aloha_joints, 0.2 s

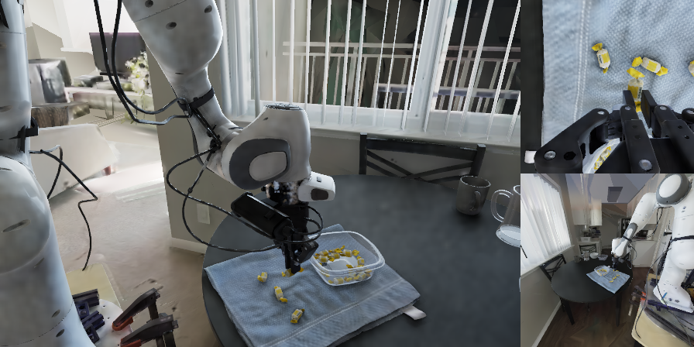R joints 6 9 -10 -148 -3 161 -4, 458 -48 113, 5 -7 -100, -5 100 -7, 11. Camera 62 -502 602, 51 75 -42, 82 -57 0
[0.099, 0.162, -0.183, -2.586, -0.058, 2.801, -0.066, 0.13]

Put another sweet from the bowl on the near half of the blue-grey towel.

[0.030, 0.109, -0.128, -2.729, 0.102, 2.893, -0.293, 0.00]
